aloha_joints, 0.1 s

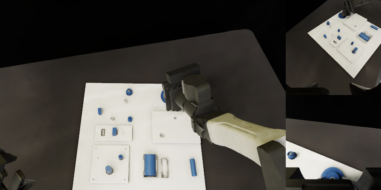R joints 8 109 54 22 -1 0, 470 -183 29, 83 12 -54, 15 -99 0, 44. L joints 18 85 73 -66 45 71, 298 252 170, 38 -62 -69, -86 -52 0, 74. Camera 141 20 744, 44 -14 -89, -25 -97 3
[0.317, 1.476, 1.281, -1.148, 0.792, 1.247, 1.00, 0.136, 1.901, 0.938, 0.386, -0.011, 0.001, 0.60]

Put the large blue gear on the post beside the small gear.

[0.317, 1.476, 1.281, -1.148, 0.792, 1.247, 1.00, 0.135, 1.900, 0.948, 0.383, -0.013, -0.003, 0.60]
